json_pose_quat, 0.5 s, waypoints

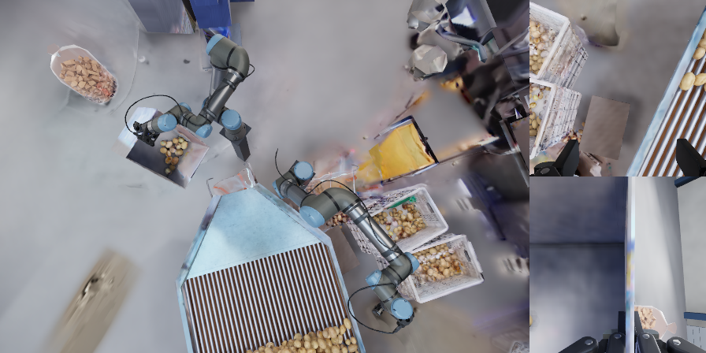R 397 -567 405, 42 -65 -63, 9 -67 74, 6. L 346 958 383, 7 27 -96, 98 -20 1, 88. Camera 363 248 1761, -13 -9 -99, -59 81 0
{"right": {"position": [0.397, -0.567, 0.405], "rotation": [0.389, 0.895, 0.126, 0.180], "gripper": 0.006}, "left": {"position": [0.346, 0.958, 0.383], "rotation": [0.083, -0.767, -0.626, -0.112], "gripper": 0.088}}

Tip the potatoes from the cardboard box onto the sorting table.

{"right": {"position": [0.470, -0.484, 0.484], "rotation": [0.381, 0.887, 0.167, 0.200], "gripper": 0.000}, "left": {"rotation": [0.082, -0.767, -0.626, -0.112]}}
